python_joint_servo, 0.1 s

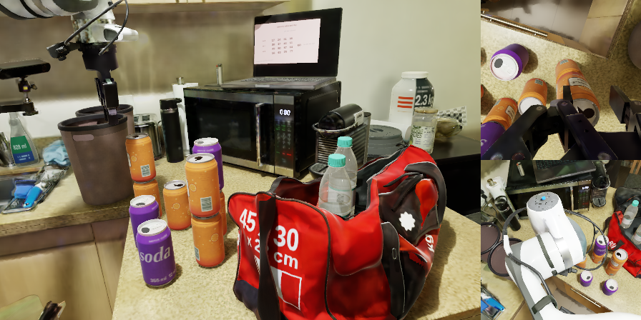R joints 7 -19 26 -126 10 110 41, 378 282 292, 0 3 -100, 21 98 3, 44. Camera 95 -487 438, 63 70 -33, 73 -68 -5
arm.servo_j([0.119, -0.331, 0.454, -2.198, 0.177, 1.915, 0.716])
arm.gripper.move(0.044)

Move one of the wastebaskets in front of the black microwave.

arm.servo_j([0.135, -0.187, 0.551, -2.058, 0.126, 1.925, 0.872])
